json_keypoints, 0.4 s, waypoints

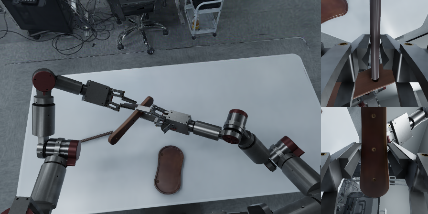R 412 112 379, 45 87 -22, 20 15 97, 39. L 472 156 330, -11 -81 -58, 88 -35 31, 14. Camera 33 55 1239, 42 -2 -91, -9 -100 -2
{"right": {"points": [358.4, 8.0, 405.9, 406.5, 107.6, 350.5, 418.2, 116.2, 408.0]}, "left": {"points": [486.0, 252.4, 399.3, 487.2, 149.9, 334.7, 457.5, 161.7, 324.3]}}

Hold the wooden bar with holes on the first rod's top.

{"right": {"points": [358.2, 7.6, 403.7, 410.0, 109.8, 366.7, 414.0, 112.9, 386.1]}, "left": {"points": [483.7, 249.3, 399.8, 478.2, 149.5, 332.7, 460.6, 156.6, 326.6]}}
